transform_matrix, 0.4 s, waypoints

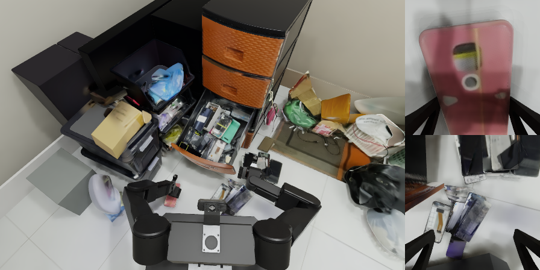R 401 -232 299, 30 -8 -95, -26 -97 0, 94. L 380 254 17, 4 -1 -100, -26 -97 0, 79. Camera -103 17 1449, 57 3 -82, 4 -100 -1
right matrix: 0.920 -0.255 0.296 0.401 -0.243 -0.967 -0.077 -0.232 0.306 -0.001 -0.952 0.299; gripper: 0.094
left matrix: 0.966 -0.256 0.038 0.380 -0.256 -0.967 -0.012 0.254 0.040 0.002 -0.999 0.017; gripper: 0.079

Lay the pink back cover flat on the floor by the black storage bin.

right matrix: 0.920 -0.255 0.297 0.402 -0.243 -0.967 -0.077 -0.232 0.307 -0.001 -0.952 0.299
left matrix: 0.966 -0.257 0.039 0.379 -0.257 -0.966 -0.013 0.253 0.041 0.002 -0.999 0.016; gripper: 0.096
